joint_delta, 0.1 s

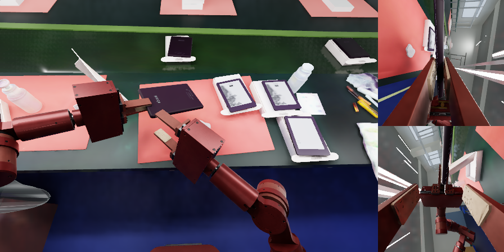R joints 146 -101 -112 -98 42 35 64, 596 47 224, 69 73 1, -18 18 -97, 60. L joints 2 64 -33 -106 -57 34 -94, 665 95 215, 43 -86 -26, 20 -19 96, 8. Base. Head 0 60. Camera 402 -2 560, 50 -4 -87, -3 -100 3

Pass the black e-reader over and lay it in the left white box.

R494522494475496502529499 L501491497493493500503492 B500500500
